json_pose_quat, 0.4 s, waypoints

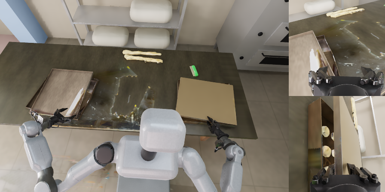R 326 -453 103, 87 27 -42, 45 -5 89, 33. L 296 567 165, 70 -40 -59, -51 -86 -3, 89. Camera -137 20 1231, 49 2 -87, 6 -100 1
{"right": {"position": [0.326, -0.453, 0.103], "rotation": [0.277, 0.559, 0.629, 0.464], "gripper": 0.033}, "left": {"position": [0.296, 0.567, 0.165], "rotation": [0.109, 0.856, -0.244, 0.442], "gripper": 0.089}}

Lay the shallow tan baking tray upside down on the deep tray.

{"right": {"position": [0.328, -0.455, 0.097], "rotation": [0.277, 0.558, 0.629, 0.465], "gripper": 0.034}}
